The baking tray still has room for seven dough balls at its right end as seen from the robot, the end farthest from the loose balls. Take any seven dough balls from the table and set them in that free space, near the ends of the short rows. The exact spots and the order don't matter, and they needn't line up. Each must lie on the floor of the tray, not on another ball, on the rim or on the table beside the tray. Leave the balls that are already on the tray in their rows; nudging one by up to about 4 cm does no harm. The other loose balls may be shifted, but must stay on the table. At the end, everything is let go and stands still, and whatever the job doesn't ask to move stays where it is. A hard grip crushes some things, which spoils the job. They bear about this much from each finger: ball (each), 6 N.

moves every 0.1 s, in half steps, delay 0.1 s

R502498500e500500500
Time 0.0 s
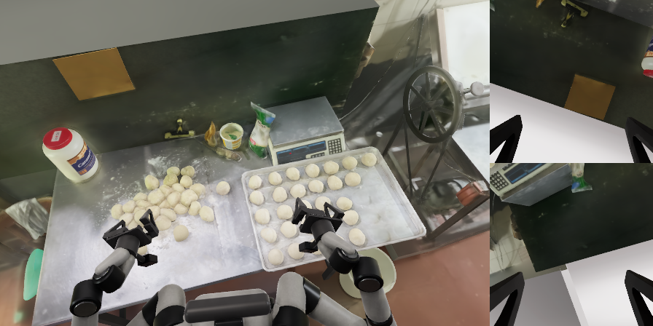C556 R539695348491534594405468502089e581742263 L411697339491537592408532478089e386742245

R508492503502500504500e500502504
R518486506503502510500e499506506
R529480509503504516500e499508510
R541472512504504522500e499510514
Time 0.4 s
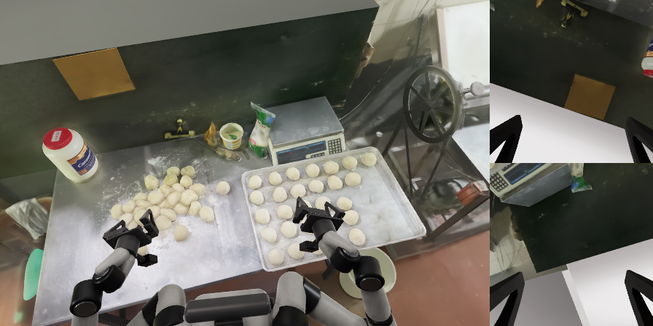C556 R540694349490534594406465502089e581743264 L411697339491537592408532478089e386742245

R549470514504506526500e498512518
R557468517503506530500e496514522
R565468518505506535500e496516526
R572470523505506539500e493520530
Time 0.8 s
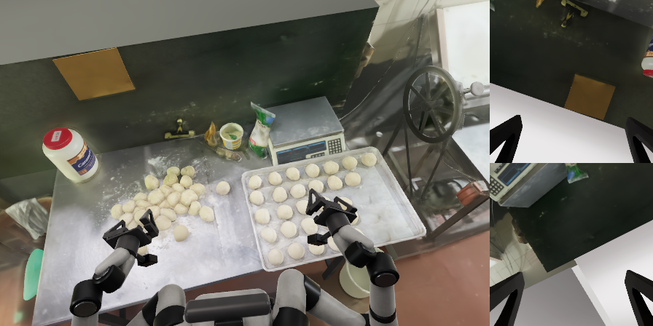C556 R549689352486530594414448504089e581746267 L411697339491537592408532478089e386742245

R578474527502506540500e493520534
R580478531502504544500e492518539
R579486535502502546500e490520543
R578496543499500550500e488520549
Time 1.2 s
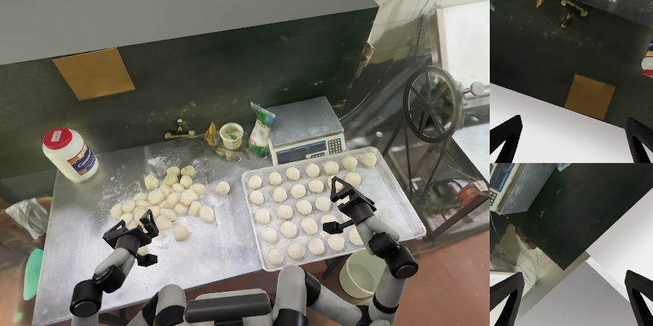C556 R563685358480524595433426505089e579749274 L411697339491537592408532478089e386742245

R572502553495498552500e487518557
R562510564493494552500e484514563
R548516573493490552500e480512566
R531524583491486551500e476510570
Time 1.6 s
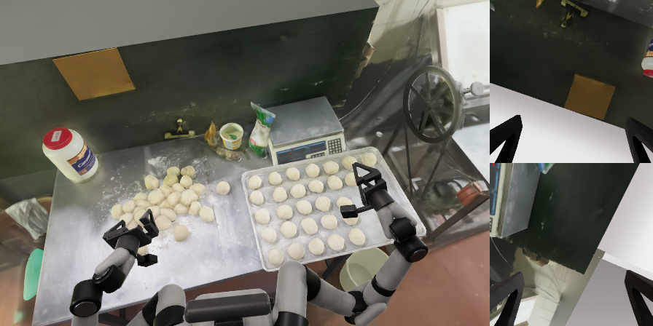C556 R576686370468519593464407507089e576753286 L411697339491537592408532478089e386742245

R510528593488482549500e473504576
R485530603484478547500e471498580
R456528608482474543500e467490581
R426524612480468538500e462484583
